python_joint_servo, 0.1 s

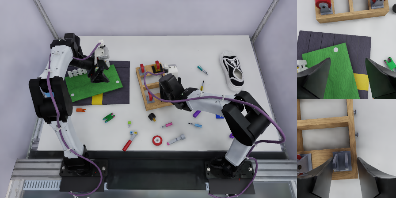R joints 43 99 56 -3 23 24, 345 -57 65, 74 15 -66, 18 -98 -3, 45. L joints 4 111 96 -68 56 83, 389 222 161, 12 -82 -57, -99 -14 -1, 66. Camera -181 12 955, 48 2 -88, 1 -100 -2
right.servo_j([0.749, 1.731, 0.972, -0.044, 0.401, 0.425])
right.gripper.move(0.045)
left.servo_j([0.078, 1.942, 1.669, -1.183, 0.974, 1.447])
left.gripper.move(0.066)

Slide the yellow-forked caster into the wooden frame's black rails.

right.servo_j([0.751, 1.736, 0.978, -0.035, 0.438, 0.417])
